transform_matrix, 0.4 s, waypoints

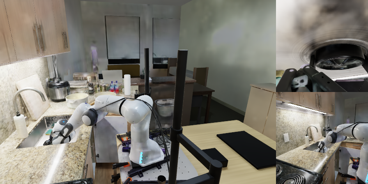R 701 -497 -163, 51 -37 -77, 58 81 0, 81. Camera 181 811 673, -20 -94 -29, -98 21 0
matrix: -0.628 0.585 0.514 0.701 0.452 0.811 -0.371 -0.497 -0.634 0.000 -0.773 -0.163; gripper: 0.081

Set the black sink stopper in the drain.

matrix: -0.632 0.585 0.508 0.699 0.457 0.811 -0.365 -0.498 -0.626 0.001 -0.780 -0.165; gripper: 0.088
